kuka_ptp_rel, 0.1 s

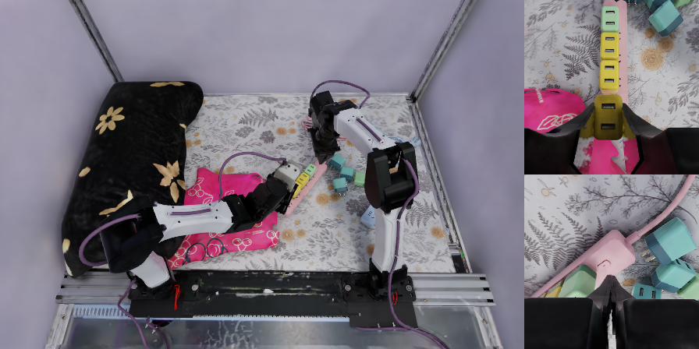R joints 18 120 100 -57 0 8, 399 -166 74, 22 7 -97, 19 -98 -3, 0. L joints -62 91 50 9 -21 -13, 254 -49 113, 70 -53 -48, -60 -80 -1, 26. Camera -181 3 952, 51 2 -86, 1 -100 -2

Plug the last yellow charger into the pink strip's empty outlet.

R: PTP_REL {A1 0.06, A2 0.03, A3 -0.11, A4 0.16, A5 0.08, A6 -0.09}
L: PTP_REL {A1 0.04, A2 0.04, A3 -0.04, A4 0.09, A5 0.09, A6 0.06}
L: GRIP(0.0)
